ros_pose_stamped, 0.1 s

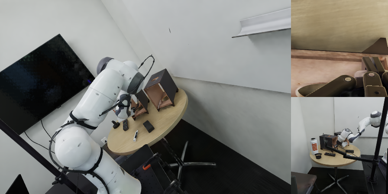R 677 -192 61, 52 -16 -84, 30 96 0, 3. Camera -583 -255 579, 94 -8 -34, -26 -80 -54
pose: {position: {x: 0.6769, y: -0.1924, z: 0.0609}, orientation: {x: 0.143, y: 0.947, z: -0.044, w: 0.283}}
gripper: {position: 0.0035}

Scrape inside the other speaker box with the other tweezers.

pose: {position: {x: 0.6853, y: -0.1896, z: 0.0549}, orientation: {x: 0.143, y: 0.947, z: -0.043, w: 0.283}}
gripper: {position: 0.0001}
